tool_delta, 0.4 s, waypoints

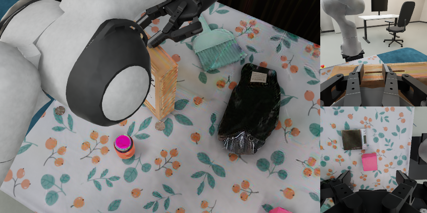R 292 479 6, -3 100 -1, -52 -3 -85, 85. L -26 544 398, -77 30 -56, -58 1 81, 35. Camera 779, -1 91 40, 100 1 0

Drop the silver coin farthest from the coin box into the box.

L523508521501497498519
